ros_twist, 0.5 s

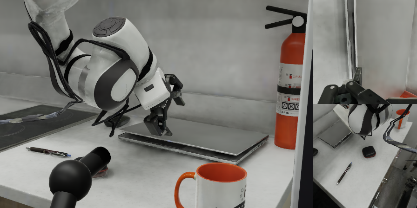R 730 15 86, 72 -3 -70, 70 -2 72, 83. Camera -117 -449 350, 83 51 -23, 52 -85 0

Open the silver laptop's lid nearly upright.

twist: {linear: {x: 0.002, y: 0.000, z: -0.067}, angular: {x: 0.00, y: 0.00, z: 0.00}}
gripper: {position: 0.083}
